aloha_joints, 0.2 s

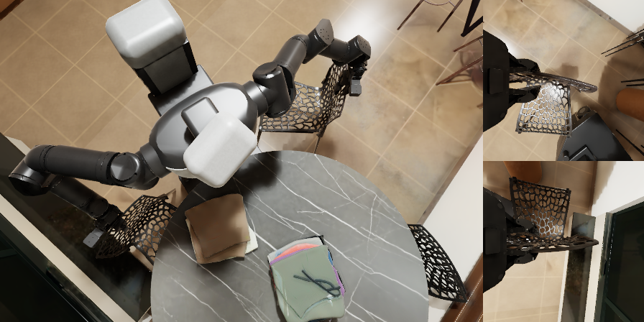R joints 83 -48 -23 -110 -111 -3 -30, -1 -581 -49, 10 -31 -95, -91 -41 4, 25. L joints 46 53 33 -48 -4 -14 -56, 26 737 -36, 12 -5 -99, -61 -79 -3, 25. Camera 240 -35 1203, -15 10 -98, 55 84 0
[0.799, 0.922, 0.576, -0.846, -0.068, -0.244, -0.982, 0.27, 1.445, -0.835, -0.408, -1.913, -1.943, -0.058, -0.521, 0.27]

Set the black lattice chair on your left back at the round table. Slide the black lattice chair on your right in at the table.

[0.762, 0.929, 0.572, -0.806, -0.054, -0.241, -0.990, 0.00, 1.445, -0.835, -0.408, -1.913, -1.943, -0.058, -0.521, 0.00]
